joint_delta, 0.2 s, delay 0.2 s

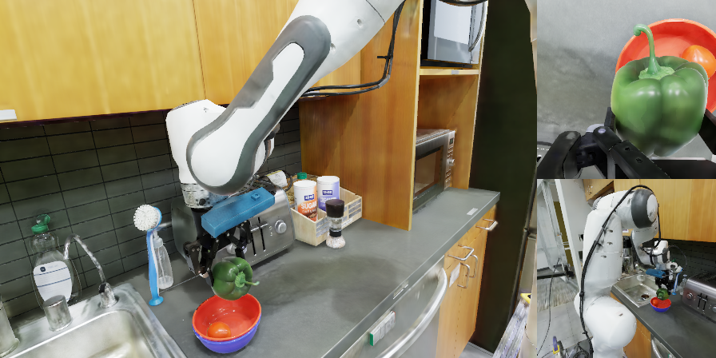R joints 11 10 14 -126 -12 134 31, 499 202 130, 0 -11 -99, -1 99 -11, 74. Camera 25 478 470, 73 -63 -26, -67 -74 -8

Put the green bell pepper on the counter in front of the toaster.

R499502502500513505482460
